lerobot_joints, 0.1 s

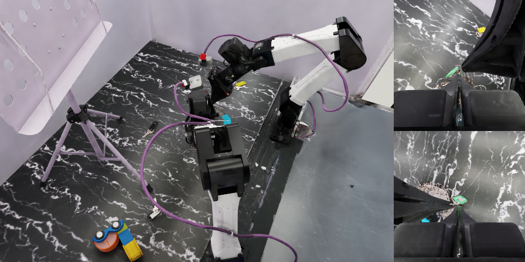R joints 16 63 39 -22 -10 11, 273 -194 114, 62 34 -71, 24 -94 -23, 2. L joints -54 113 64 30 17 -19, 273 -167 106, 30 -90 -32, -82 -41 40, 2. Camera -4 472 844, 28 -55 -79, -89 -45 0
{"right_j1.pos": 15.7, "right_j2.pos": 63.1, "right_j3.pos": 38.9, "right_j4.pos": -21.6, "right_j5.pos": -9.8, "right_j6.pos": 10.8, "right_grip.pos": 2, "left_j1.pos": -53.8, "left_j2.pos": 113.5, "left_j3.pos": 64.5, "left_j4.pos": 29.8, "left_j5.pos": 17.2, "left_j6.pos": -18.9, "left_grip.pos": 2}

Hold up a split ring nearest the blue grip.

{"right_j1.pos": 14.0, "right_j2.pos": 61.6, "right_j3.pos": 39.4, "right_j4.pos": -24.0, "right_j5.pos": -12.6, "right_j6.pos": 8.4, "right_grip.pos": 0, "left_j1.pos": -53.9, "left_j2.pos": 112.7, "left_j3.pos": 64.8, "left_j4.pos": 27.0, "left_j5.pos": 14.1, "left_j6.pos": -17.5, "left_grip.pos": 0}
